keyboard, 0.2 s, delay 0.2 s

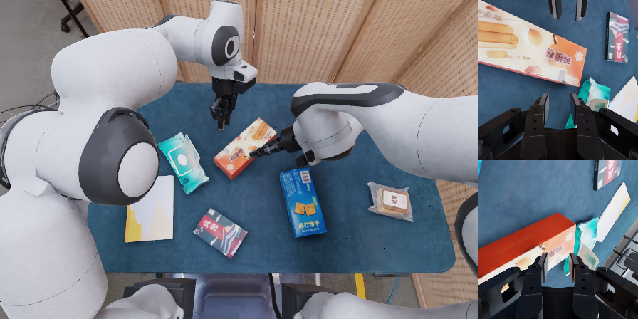R 64 743 325, -74 67 -4, -55 -64 -53, 27. L -42 716 421, -5 87 -48, -46 -45 -77, 28. Camera 862, 1 93 38, 100 -1 0

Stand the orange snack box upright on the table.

R> d6 f4 w3 k1 j1 L> d4 f9 w4 k1 e2
